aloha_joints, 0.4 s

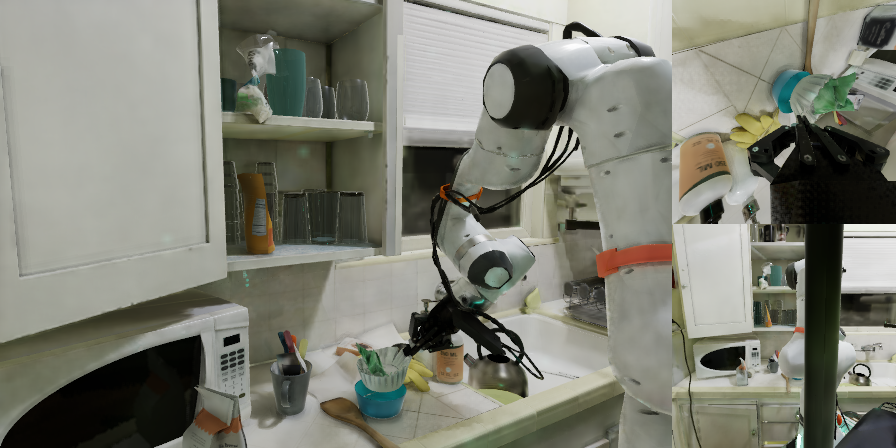R joints -23 13 -33 -137 84 135 -72, 390 -386 133, 68 9 -73, 57 56 60, 5. Camera 167 555 523, 39 -91 -10, -92 -40 -1
[-0.399, 0.235, -0.573, -2.384, 1.474, 2.359, -1.248, 0.05]

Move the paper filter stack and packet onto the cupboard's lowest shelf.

[-0.319, -0.049, -0.568, -2.500, 1.312, 2.556, -0.977, 0.00]
